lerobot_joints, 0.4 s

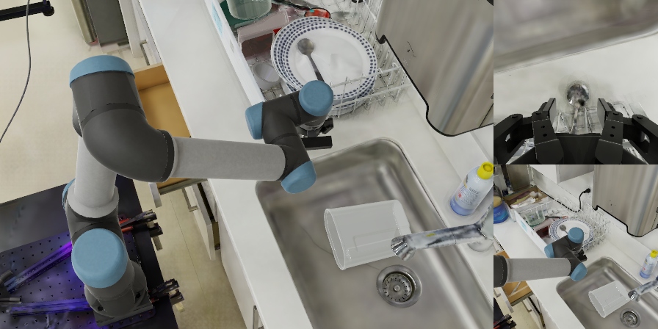R joints -182 -74 106 -127 -74 104, 572 187 70, 8 28 -96, -97 26 -1, 49. Camera 132 -587 1419, 17 47 -86, 94 -34 0
{"j1.pos": -181.7, "j2.pos": -73.6, "j3.pos": 106.4, "j4.pos": -127.0, "j5.pos": -73.6, "j6.pos": 103.8, "grip.pos": 58}

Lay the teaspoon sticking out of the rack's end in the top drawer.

{"j1.pos": -181.0, "j2.pos": -72.0, "j3.pos": 107.4, "j4.pos": -129.7, "j5.pos": -73.7, "j6.pos": 104.5, "grip.pos": 58}
